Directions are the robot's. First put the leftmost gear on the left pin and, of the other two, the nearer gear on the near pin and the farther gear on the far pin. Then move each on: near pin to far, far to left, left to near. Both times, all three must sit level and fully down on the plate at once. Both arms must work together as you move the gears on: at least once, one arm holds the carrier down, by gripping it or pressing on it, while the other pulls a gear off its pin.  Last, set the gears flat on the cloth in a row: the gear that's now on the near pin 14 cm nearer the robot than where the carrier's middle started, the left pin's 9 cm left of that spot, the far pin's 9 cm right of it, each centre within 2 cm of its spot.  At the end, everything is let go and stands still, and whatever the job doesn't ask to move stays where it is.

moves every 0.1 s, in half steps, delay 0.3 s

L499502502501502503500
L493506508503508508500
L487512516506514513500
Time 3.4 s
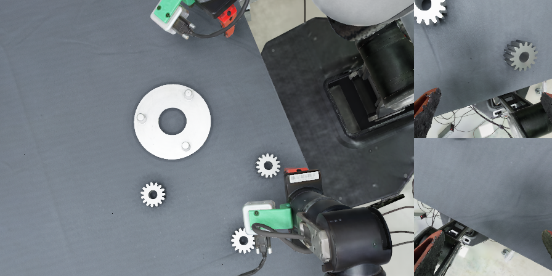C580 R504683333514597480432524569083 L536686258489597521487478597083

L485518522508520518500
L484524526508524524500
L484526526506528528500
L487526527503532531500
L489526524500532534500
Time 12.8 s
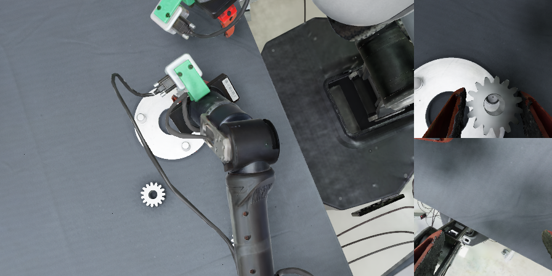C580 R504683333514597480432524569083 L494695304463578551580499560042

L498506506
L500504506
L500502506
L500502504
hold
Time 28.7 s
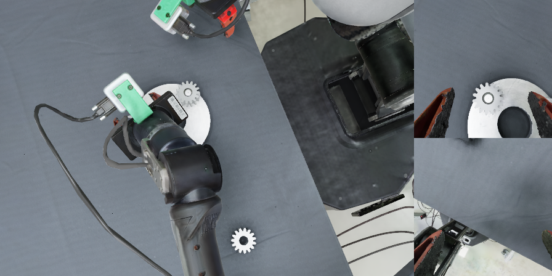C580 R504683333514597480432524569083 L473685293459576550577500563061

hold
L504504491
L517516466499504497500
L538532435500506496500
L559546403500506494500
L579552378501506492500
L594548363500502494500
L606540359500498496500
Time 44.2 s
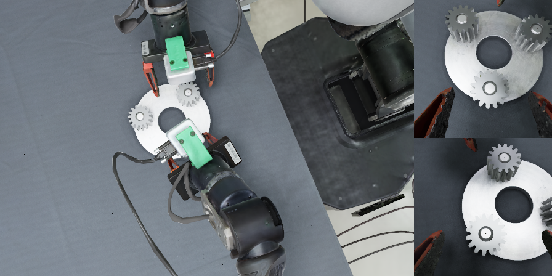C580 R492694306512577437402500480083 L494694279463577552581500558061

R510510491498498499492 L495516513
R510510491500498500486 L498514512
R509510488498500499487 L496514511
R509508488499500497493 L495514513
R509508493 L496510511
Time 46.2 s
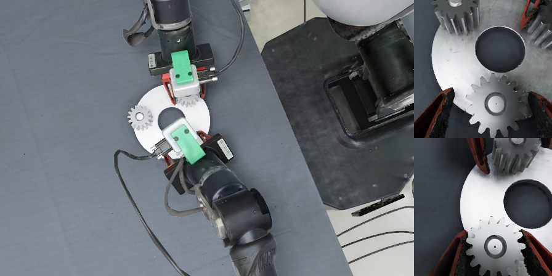C580 R494702304513577438402500481041 L492704282463577552581500559061

R504498495 L504506501
R505496493 L504506501
R503498493 L504506501
R502498494 L504506501
R502498494 L504506501
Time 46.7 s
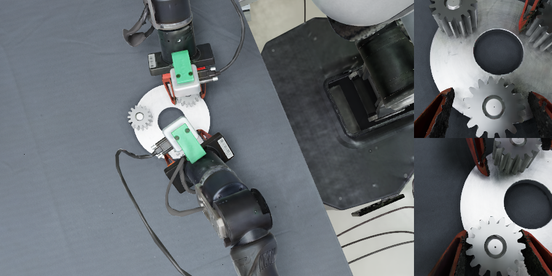C580 R494702304512577438402500480041 L492704282462576553581500559061

R502498494 L504506500
R502498494 L504506500
R502498494 L503506499
R502498494 L503506499
R502498494 L504506500
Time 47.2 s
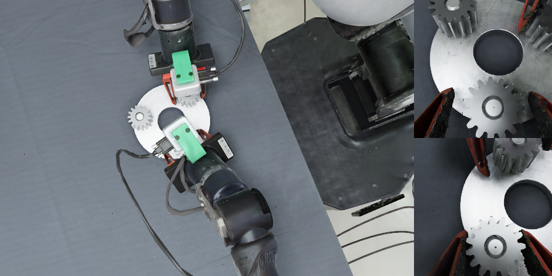C580 R494702304512578438402500480041 L492704283462576553581500558061

R502498494 L503506499
R502498494 L503506499
R502498494 L503506499
R502498494 L503506499
R501492496 L503506499
R501486496 L503506499
R501474496 L503506499
R501466498 L503506499
R499458497 L503506499
R499466497 L503506499
R499466497 L503506499
R499462497 L503506499
R499464497 L503506499
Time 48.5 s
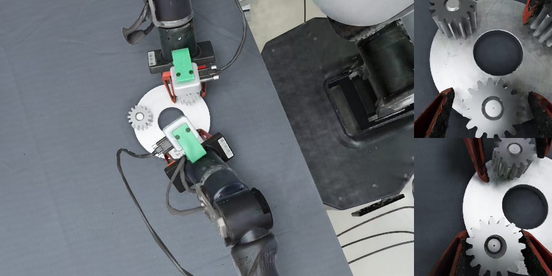C580 R494699304512578439402500481041 L492704283462576553581501558061

R496476499 L503506499
R495488502 L503506499
R497492503 L503506499
R497492503 L503506499
R497492501 L503506499
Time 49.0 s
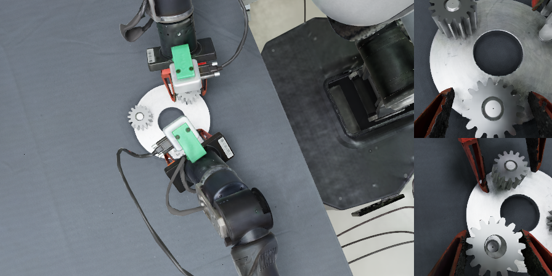C580 R494694303512577438402500480041 L492704283462576553581501558061

R497494501 L503506499
R497496501 L503506499
L503506499
L503506499
L503506499
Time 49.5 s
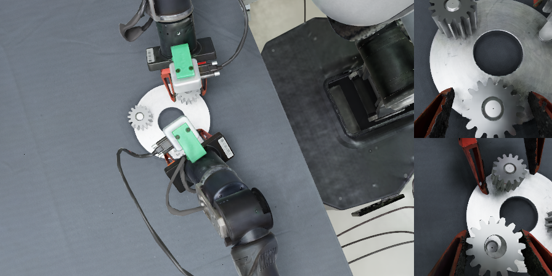C580 R494693303512577438402500480041 L492704283462576553581501558061

L503506499
L503506499
L503506499
R495500507 L503494499
R491500512 L502482501
R488500515 L502470501
R492500510 L494470504
R489500513 L490474505
R486498518 L492482503
R480500524 L494486504
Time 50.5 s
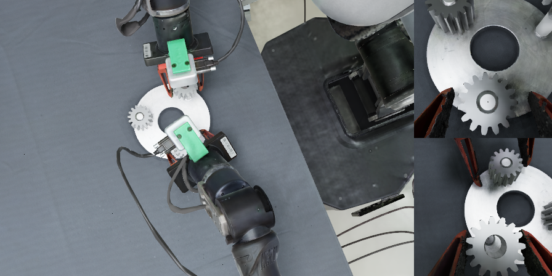C580 R493693305512577438402500481041 L493703282463578551581500559061

R477502526 L494488504
R478502524 L494490504
R476502523 L495494502
R475502525 L495496502502500501464
R475502525 L494494504502500501464
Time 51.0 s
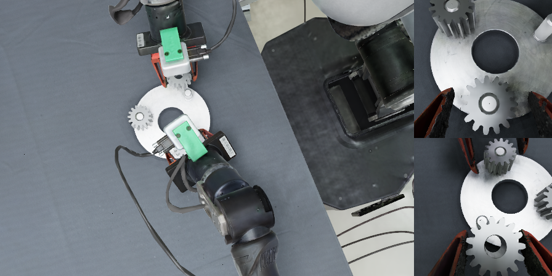C580 R490692309513577438402500480041 L493702282463578551581500559061

R477502526 L495494502502500501477
R478502524 L499492504502500501484
R483502515 L497492503502500501484
R483502515 L497486503504500501484
R485500516 L497484501
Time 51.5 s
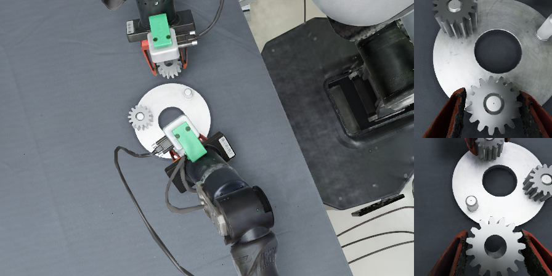C580 R486692315513577438402500480041 L492702282463578551581500559042

R485502518 L497484501
R486502514 L497478503
R490502509 L497474503
R491502507 L497474503
R491502507 L495476502
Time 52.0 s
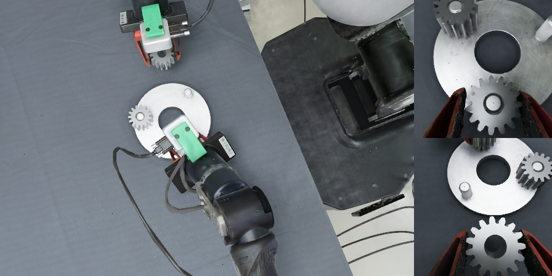C580 R483692318513577438402500480041 L493701282463578551581499559042

R491502507 L497476503
R492500505 L497476503
R492500505 L496480500
R492502503 L496480500
R495502502 L496484500
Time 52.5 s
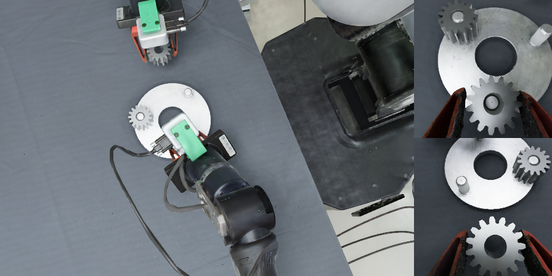C580 R482692320513577438402500480041 L493698282463578551580499559042

R497496501 L495476502
R497488501 L497466503
R497488501 L495466502
R497494501 L494478500
L496488499
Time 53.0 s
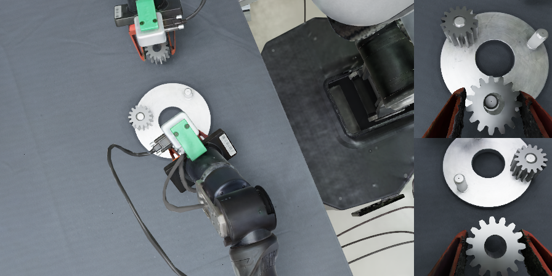C580 R481692320513577438402500480041 L493695282463578551580499559042

L497490501
L497490501
L496490500
L495490502
L497492501
L499494502
hold
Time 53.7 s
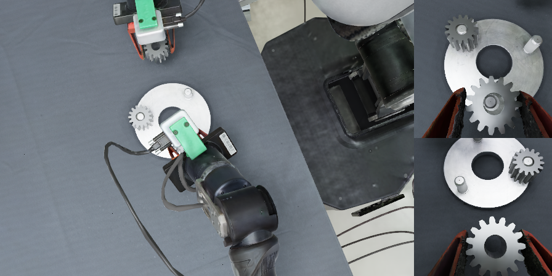C580 R481690320512577438402500480041 L492693282463577551581499559042

hold
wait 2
L500504528
L503508587498502499490
L509504643
L514492647506506500490
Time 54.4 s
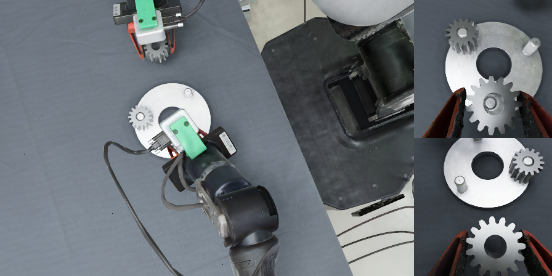C580 R481690320512577438402500480041 L492692282462577551580500560042

L511490588506504502490
L502498529
L497504501
hold
hold
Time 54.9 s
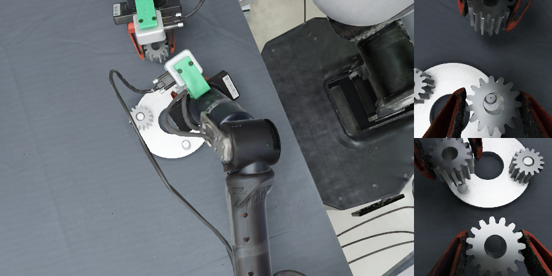C580 R481690320512577438402500480041 L493692304463577552581499559042

hold
hold
hold
hold
hold
hold
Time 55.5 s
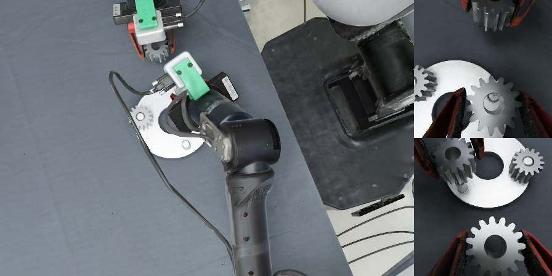C580 R481690320512577438402500480041 L493692304462577551581500559042

hold
L501504503
L500506504
L502508505
L502508505
L500506504
L500506506
L500506506
L500508504
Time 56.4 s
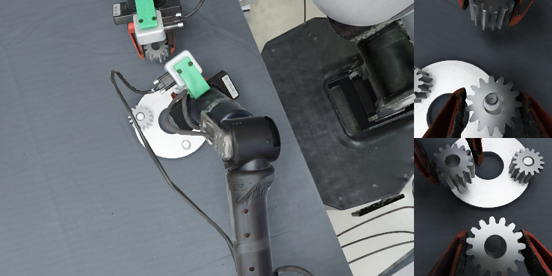C580 R481690320512577438402500480041 L493694305462577551580500560042

L501508503
L501508503
L501504503
hold
hold
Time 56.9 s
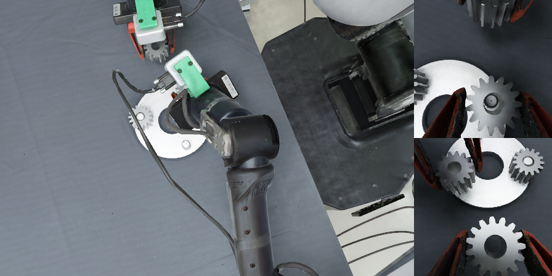C580 R481690320512577438402500480041 L493696305462578551580500560042

hold
hold
L500504500
L498506499
L498514499
L500520500
